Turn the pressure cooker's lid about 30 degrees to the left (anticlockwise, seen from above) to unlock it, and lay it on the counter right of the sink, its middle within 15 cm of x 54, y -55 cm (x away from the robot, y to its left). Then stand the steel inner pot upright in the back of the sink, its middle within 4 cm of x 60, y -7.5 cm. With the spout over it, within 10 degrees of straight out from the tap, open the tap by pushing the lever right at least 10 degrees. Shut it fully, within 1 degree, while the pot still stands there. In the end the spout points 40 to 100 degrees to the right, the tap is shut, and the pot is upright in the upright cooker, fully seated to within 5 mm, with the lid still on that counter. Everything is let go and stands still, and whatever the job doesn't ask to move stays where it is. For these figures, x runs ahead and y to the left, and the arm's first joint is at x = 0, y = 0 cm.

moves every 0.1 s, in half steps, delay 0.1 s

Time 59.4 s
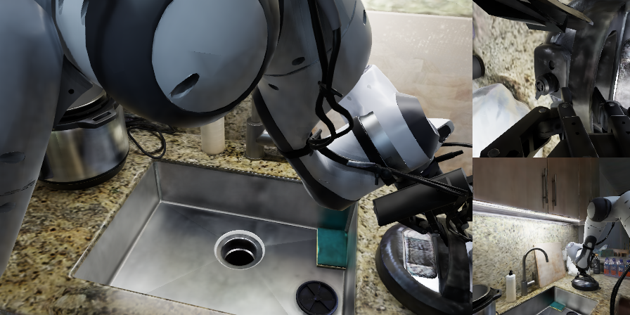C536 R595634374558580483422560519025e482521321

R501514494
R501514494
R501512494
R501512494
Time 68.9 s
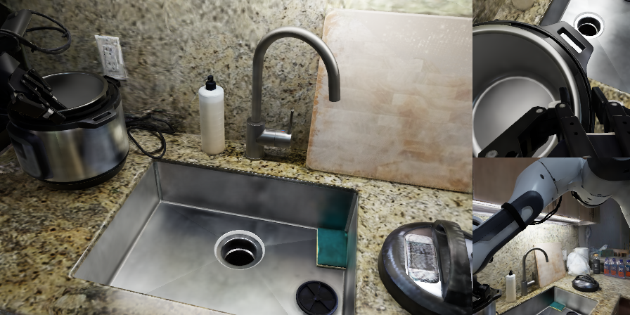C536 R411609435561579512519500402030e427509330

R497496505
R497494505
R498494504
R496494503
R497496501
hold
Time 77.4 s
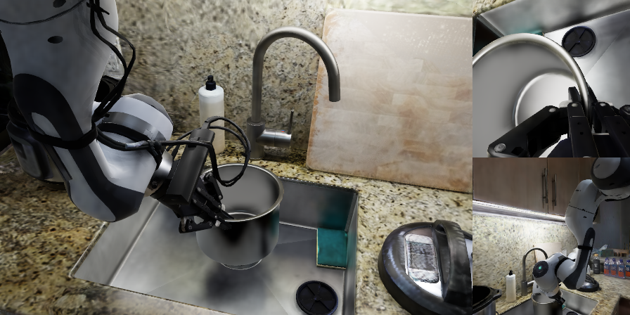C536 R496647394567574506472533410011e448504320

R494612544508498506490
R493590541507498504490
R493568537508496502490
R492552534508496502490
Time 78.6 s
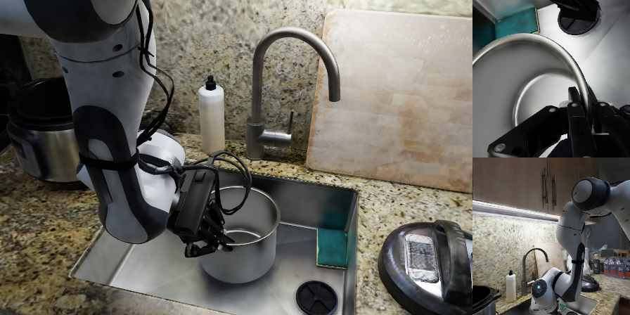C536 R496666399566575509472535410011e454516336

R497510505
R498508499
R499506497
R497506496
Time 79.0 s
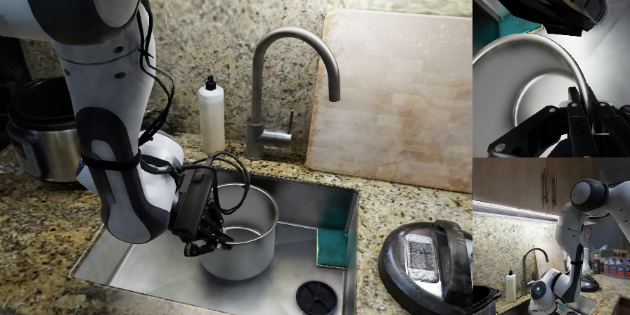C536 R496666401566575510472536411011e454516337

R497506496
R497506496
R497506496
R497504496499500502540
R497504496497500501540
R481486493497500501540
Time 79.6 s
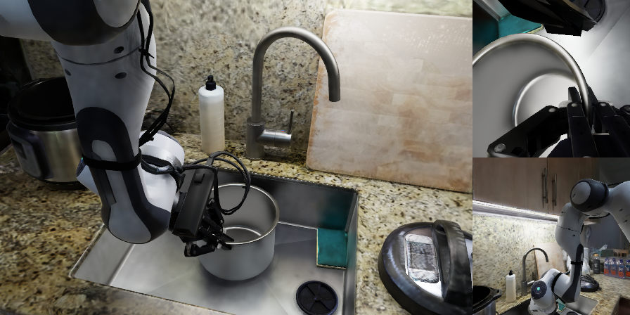C536 R496667401565575510472536411017e454516337

R466466492499500502537
R460422495502502510527
R458382494503506517517
R496356500507510530507
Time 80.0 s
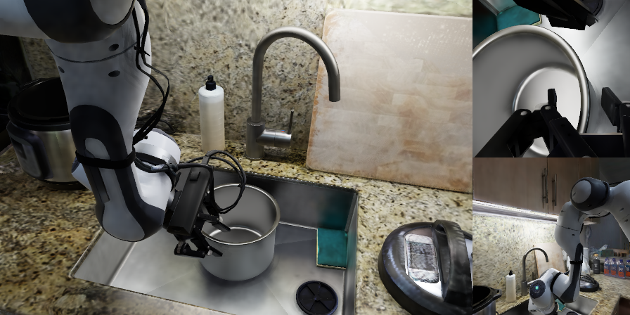C536 R492665402563577510470535411055e453515335

R532346503511514539500
R559362499512514542500
R568386494511512539500
R558412491510510534500
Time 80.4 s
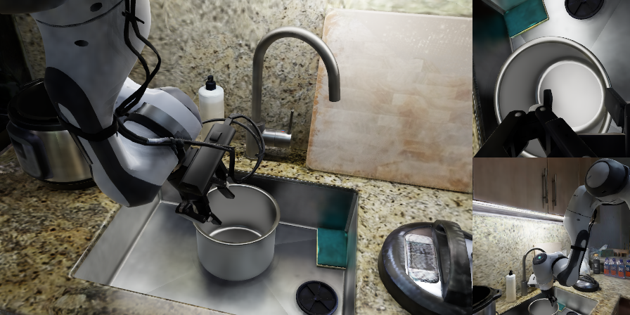C536 R497643407545588511456533417059e452505321

R542430492507508530500
R531440496508508529500
R528444498508506529500
R531444500509506527500
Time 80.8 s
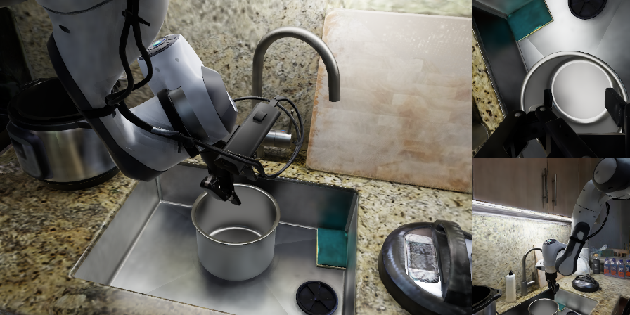C536 R504635408533593513447530421059e453503315

R535444502510506525500
R540444505511506526500
R542446506511506526500
R547444508514506530500
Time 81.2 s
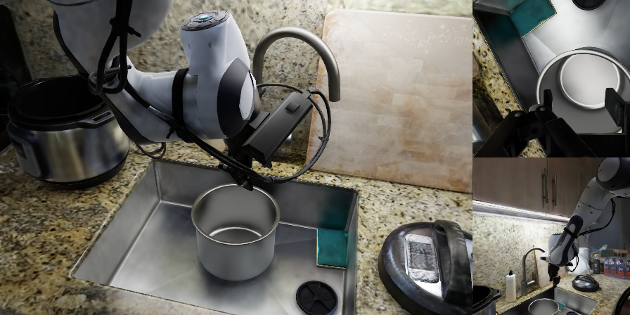C536 R511628410521596519439527426059e453502312

R550444507513508531500
R559438512517508538500
R566436520520510544500
R579432529528512550500
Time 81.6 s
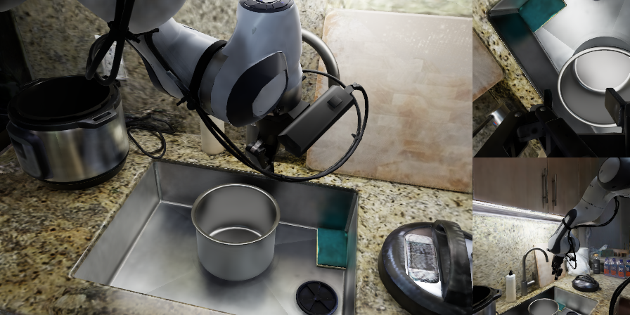C536 R523618412506596529429525434059e457502310

R592434540535512554500
R601436549542512555500
R605438553545512557500
R603440561548512556500
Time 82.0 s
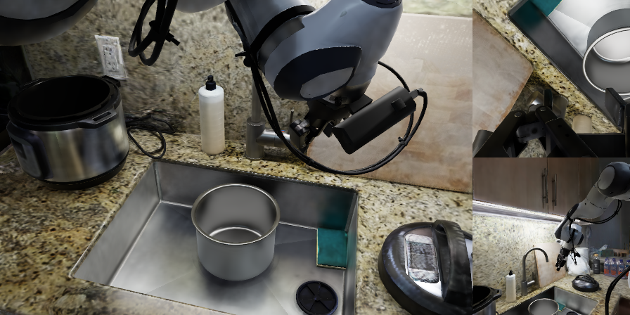C536 R540608415489588546417517447059e465505310

R601438567550512557500
R572444579547510553500
R544450590544508547500
R511462584534502535500
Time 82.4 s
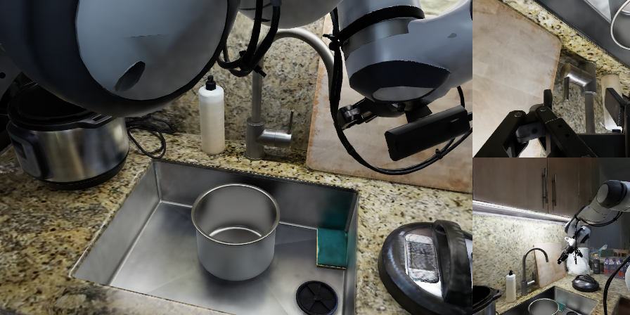C536 R554602420477574563410507458059e477512311

R487470574525498526500
R478472552518496518500
R478472534512496513500
R481472520510496512500
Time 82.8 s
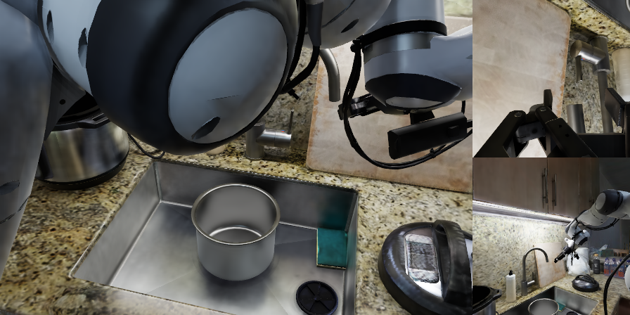C536 R556602428472566570408502460059e484517313

R482472513508496511500
R480474512508494511500
R481476511507494508500
R487482509505496507500
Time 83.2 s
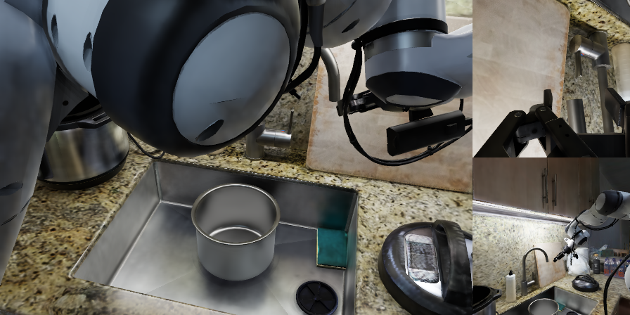C536 R555600430470564571408501460059e484517313

R491488504504498504500
R495494502
hold
hold
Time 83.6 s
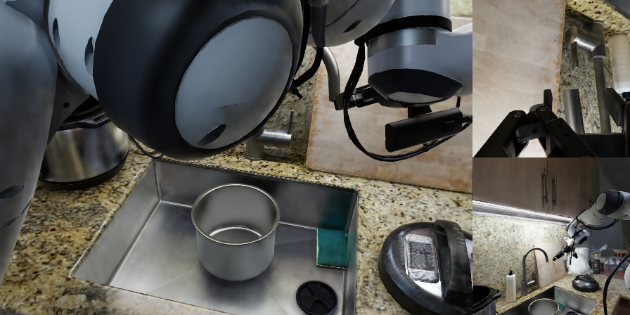C536 R554598430467562572409500459059e484517313

hold
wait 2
R494502521
R487504543
R481504564
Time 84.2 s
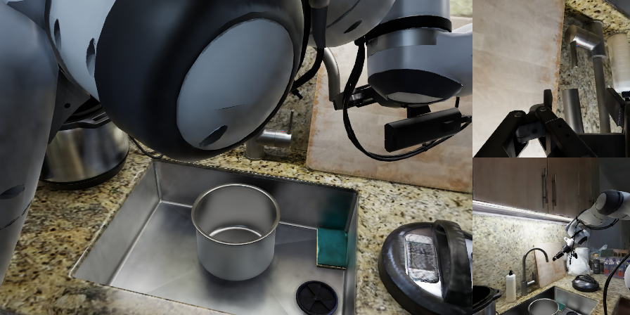C536 R553598431467561572409499458059e484518313

R477508580
R477510580
R479510577497504496500
R466510536496508496500
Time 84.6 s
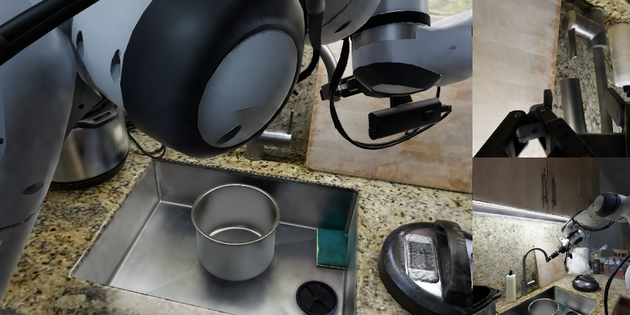C536 R547597442464560572410499457059e484520317

R453508496496512496500
R437508461496514496500
R422504433494516495500
R409502418495516493500
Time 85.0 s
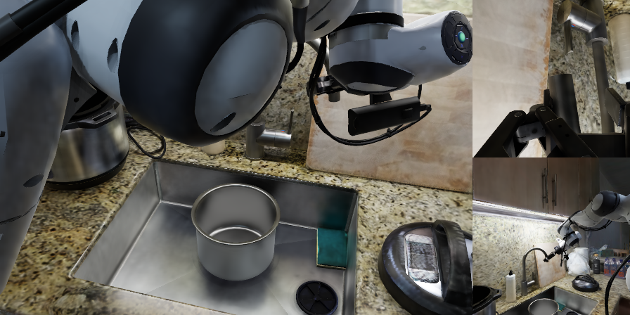C536 R542598445466558574408498460059e482518317

R398500410493516492500
R390502411493516492500
R389506414491516491500
R387506422492516489500
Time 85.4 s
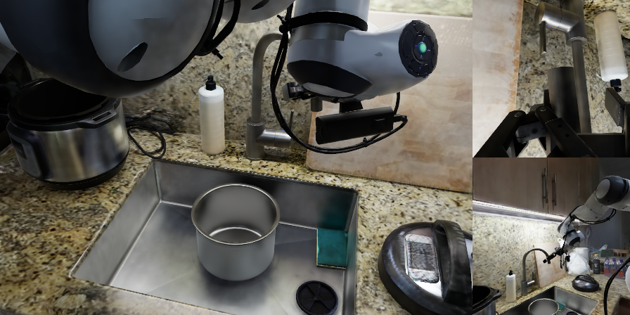C536 R527598437471557576406496467059e469508312

R386508429492518489500
R388508439492518489500
R388508448490518488500
R391506458490518488500
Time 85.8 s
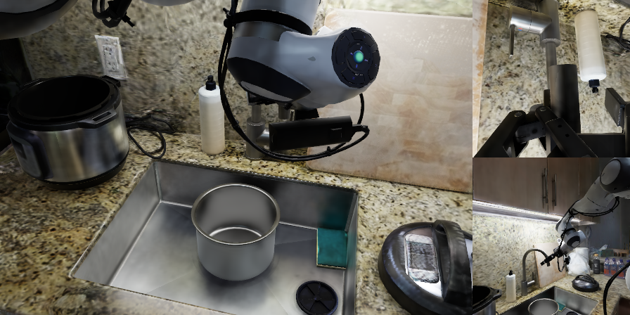C536 R511598433476558578404496473059e457501308

R398506466492516489500
R421504469492514489500
R446504470492512489500
R475504469494508490500
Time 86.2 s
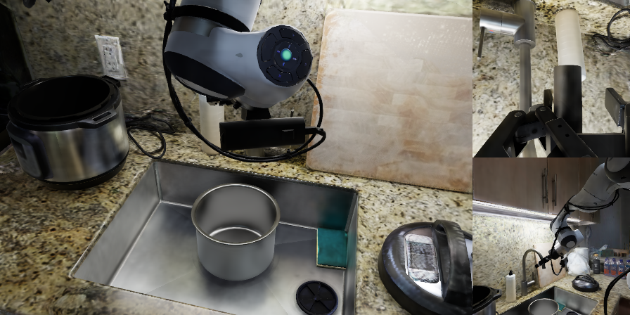C536 R496598433480559578402496478059e447499305

R494504468496508491500
R505504469496506491500
R506506470496506491500
R507504472494506490500
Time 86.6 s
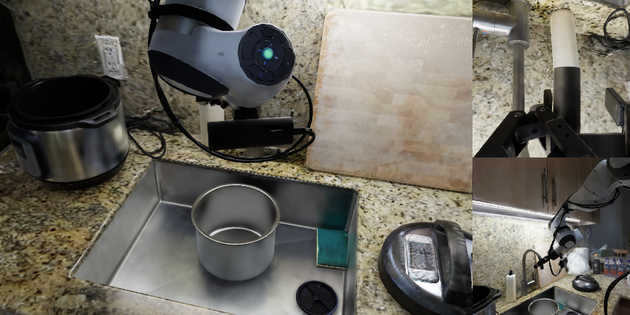C536 R495598433481559578402496479059e445498304

R507504472494506490500
R503502477496504491500
R499498484498502495500
R500498491
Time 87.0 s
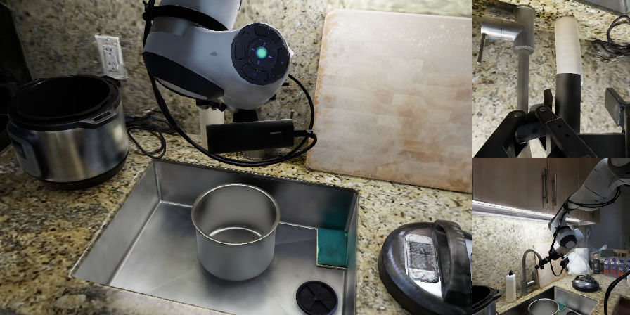C536 R495598430485562577402499481059e443498304

hold
hold
R503502504
R502502505
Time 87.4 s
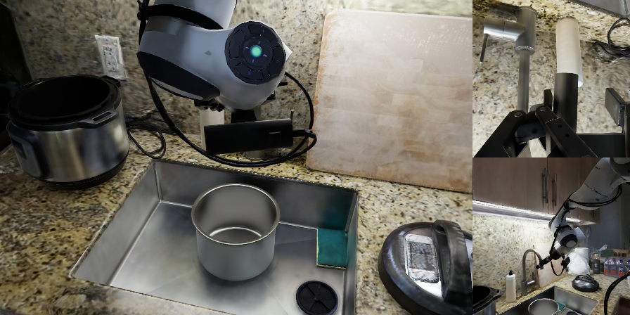C536 R496598429486562577402500482059e442497303

R500502504
R500502504
R500502504
R500502504
R500502504
R500502504
R502502505
R502502505
R502500505
R502498505
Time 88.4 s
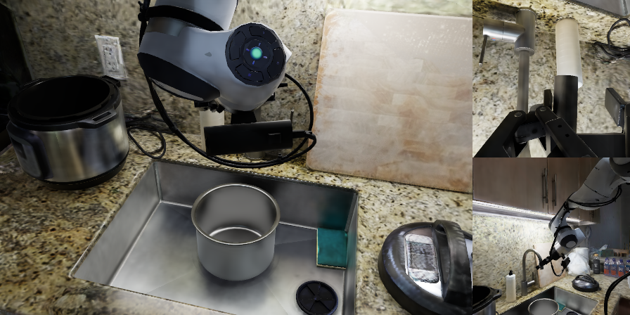C536 R495599429485562577402500482059e442497303

R503498504
hold
hold
hold
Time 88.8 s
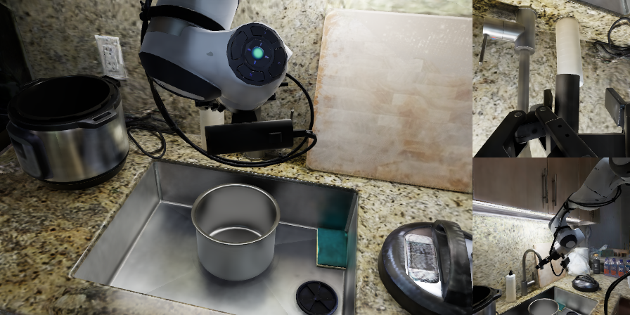C536 R496598429485561578402500482059e443497303

hold
R509504487
R520510474
R526530457
R524548443
R550558440
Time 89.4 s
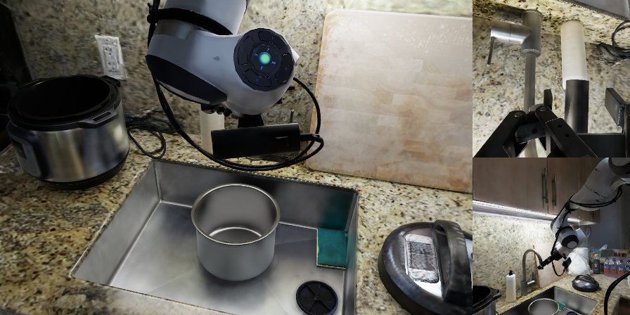C536 R499600427486561578402501482059e444498303

R575558444
R611552471501500503500
R634548496503502504500
R628556549504504509500
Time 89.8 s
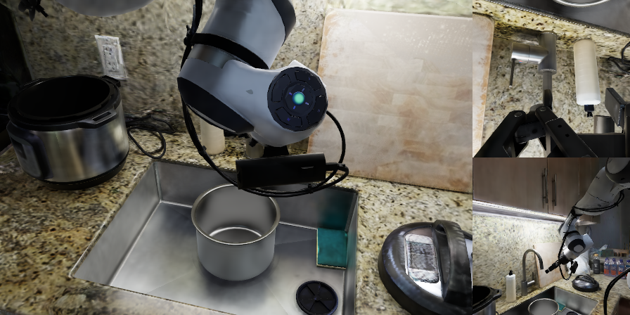C536 R511608419488562578401501484059e451499305

R610568592507508513500
R583582627510512516500
R569590647510516516500
R556586651508518515500
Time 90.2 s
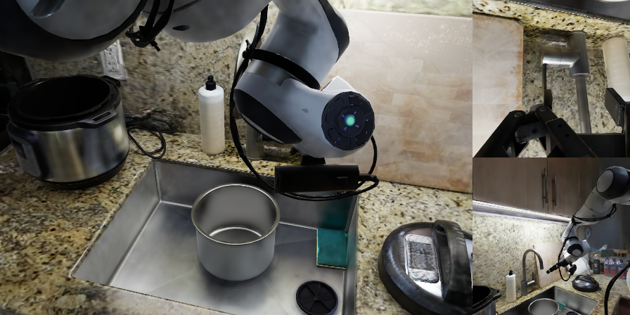C536 R528618432488557582401494490059e469509315

R547578650507516513500
R536560633504514509500
R529542616504512506500
R521524587503510504500
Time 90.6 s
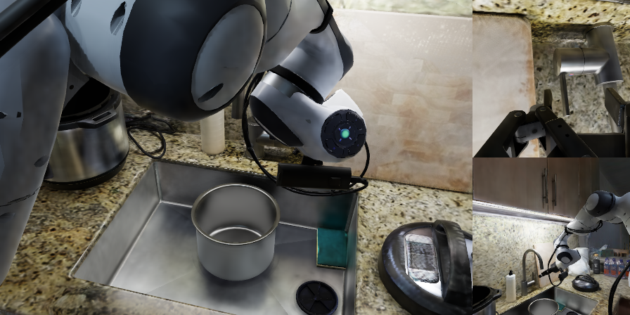C536 R531628448489554584401490494059e479521325

R515510564501508503500
R514502539501508503500
R512496522499506502500
R511496510499506502500
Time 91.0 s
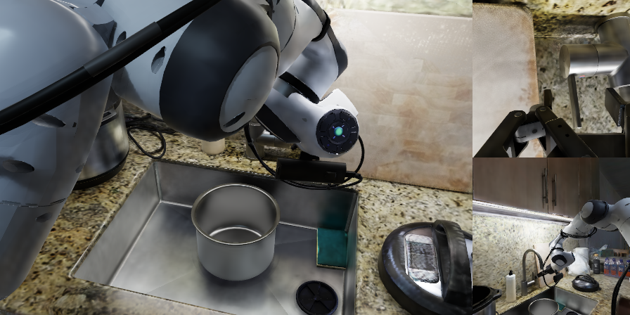C536 R532631457490552585401489495059e482528331

R506496505498506504500
R504496504496506503500
R503496504496504503500
R501496503
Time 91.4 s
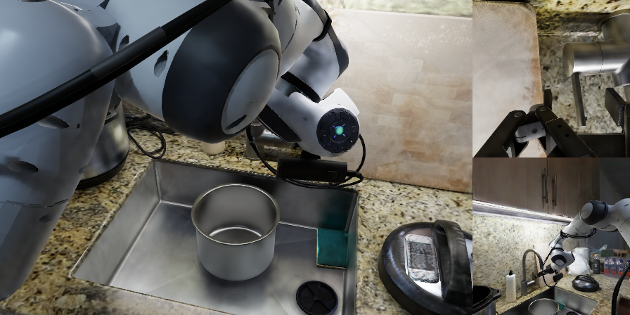C536 R533630458491552585401489497059e482528331

hold
hold
hold
hold
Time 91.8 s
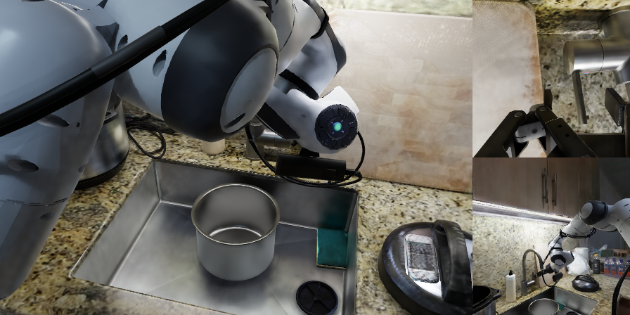C536 R533630459492553584401488498059e482528332

hold
hold
R496500512500500500460
R490498524500500500460
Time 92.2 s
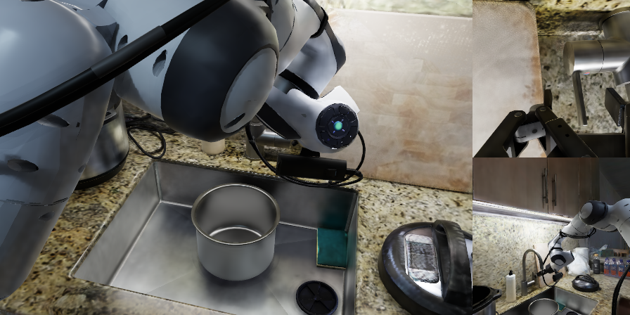C536 R533630459491553584401488498056e482529332

R490498538500500500460
R490500546500500500471
R495504545500500500481
R501506538502502501492
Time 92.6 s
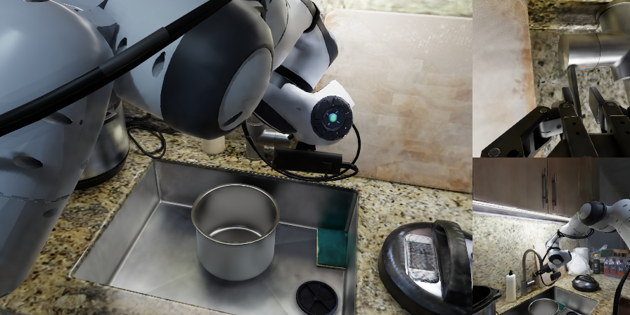C536 R531629463491554584401488497020e481529333

R508508524
R511508514
R520510505
R524510501
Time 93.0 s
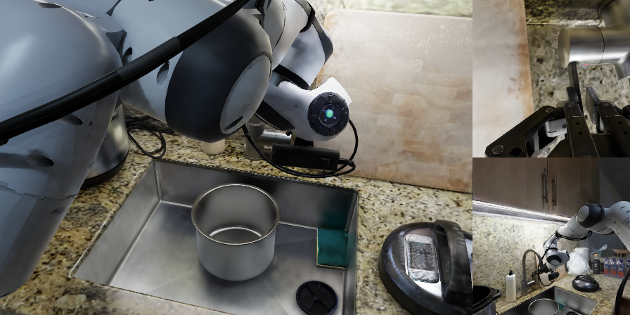C536 R532629466492553584401488498016e481532336

R528510498
R528510498
R528508498
R525504499
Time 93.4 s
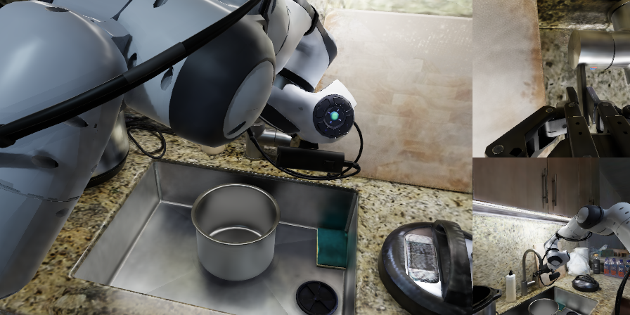C536 R535631465493554584401488499016e482533336

R520500501
R517498502
R515496501
R514494503
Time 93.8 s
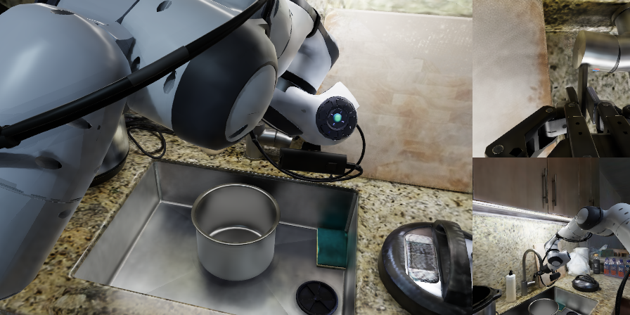C536 R536632465492554583401488499016e482534336

R514494503
R513494502
R512492504
R510490503
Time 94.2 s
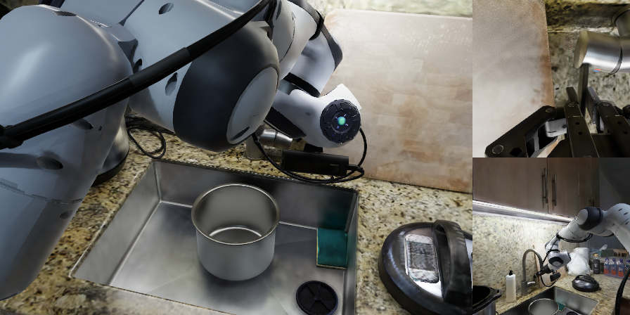C536 R536632465491554584401487498016e483534336

R510490503
R510490503
R510490503
R503488504
R495486506
R485482508
R475480510
R468480511
R463484506
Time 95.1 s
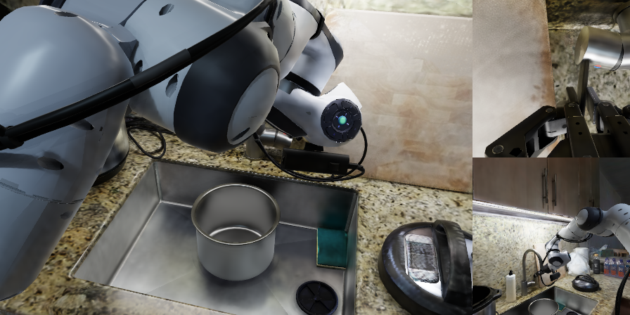C536 R536631466491553585401487498016e483534336

R459492502
R458496499
R455496500
R453496499
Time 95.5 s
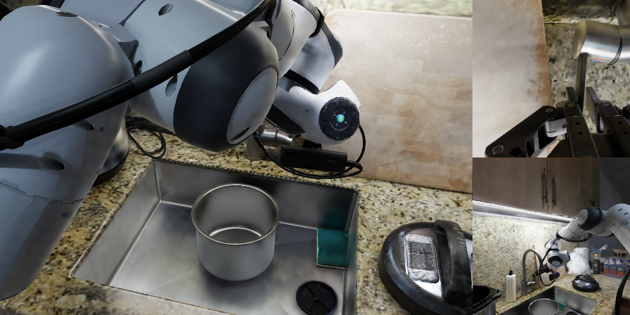C536 R536630467492552585401487498016e483534336

R452498498
R452498498
R454500497
R455500495
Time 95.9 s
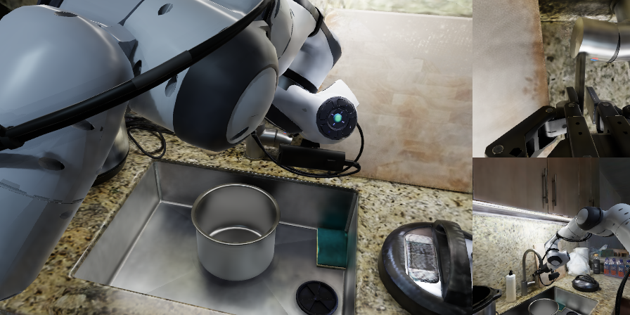C536 R535630467492552585401487499016e482534336

R456502494
R456502494
R456502494
R459502493495496497500
R466506492495496497500
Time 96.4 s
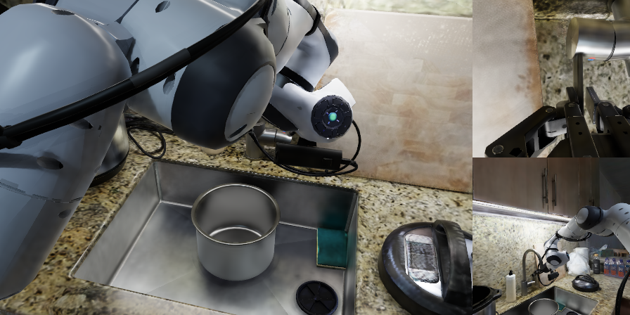C536 R533629468492552585401488499016e482533336

R479508489
R485512490
R485512490
R485512490
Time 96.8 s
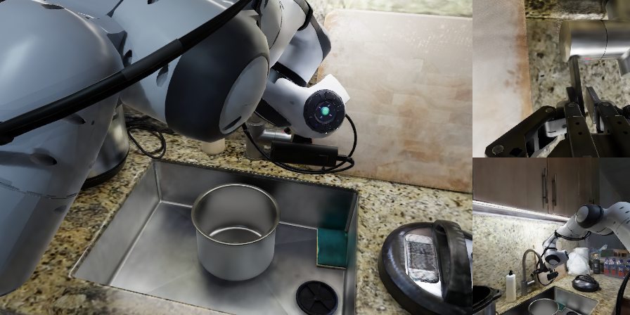C536 R532628468493553585401489499016e480532336

R493512478498498504540
R501512467498498504540
R508510430498498504540
R526496401502498501530
